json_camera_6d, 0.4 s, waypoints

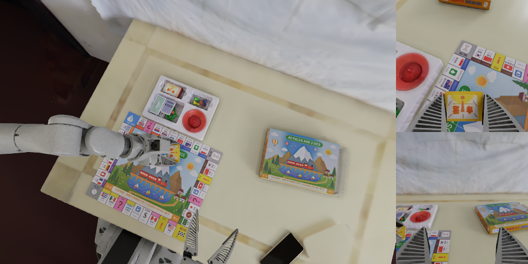R 53 269 629, 40 -77 50, 91 41 -9, 119. L -90 79 797, 49 17 86, 2 98 -20, 66. Camera 878, 0 -19 -98
{"right": {"position": [0.053, 0.269, 0.629], "rotation": [0.138, -0.492, -0.860, 0.906, 0.413, -0.091], "gripper": 0.119}, "left": {"position": [-0.090, 0.079, 0.797], "rotation": [0.872, -0.114, -0.476, 0.018, 0.980, -0.200], "gripper": 0.066}}

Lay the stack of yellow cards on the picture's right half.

{"right": {"position": [0.053, 0.269, 0.629], "rotation": [0.138, -0.492, -0.860, 0.906, 0.413, -0.091], "gripper": 0.119}, "left": {"position": [-0.087, 0.144, 0.792], "rotation": [0.861, 0.052, -0.506, -0.170, 0.967, -0.189], "gripper": 0.062}}
